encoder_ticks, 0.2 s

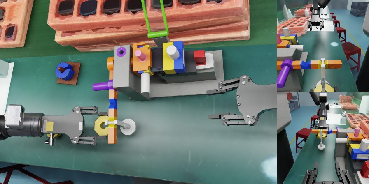R joints 59 76 -108 -94 61 -42 60, 247 -154 160, -10 97 -21, 99 10 0, 39. L joints -18 80 76 -109 -35 -30 -32, 202 120 95, 7 -92 -38, -100 -7 0, 50. Camera 149 -197 696, 21 34 -92, 8 -94 -34
2717,2916,825,976,2745,1568,2727,39,1847,2957,2908,813,1652,1711,1687,50

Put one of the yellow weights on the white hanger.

2717,2916,825,976,2745,1568,2727,40,1906,2950,2842,805,1658,1718,1682,30
